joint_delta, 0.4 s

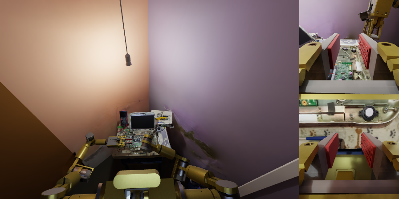R joints -57 114 -155 79 13 -110 -109, 431 -42 46, 15 0 -99, 0 -100 0, 34. L joints -119 -82 107 -49 -107 83 102, 498 119 114, -1 -100 0, -100 1 3, 29. Camera -82 -40 1237, 70 -2 -71, -4 -100 -1

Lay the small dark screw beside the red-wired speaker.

R562509494408628541520481 L500500500500500500500502
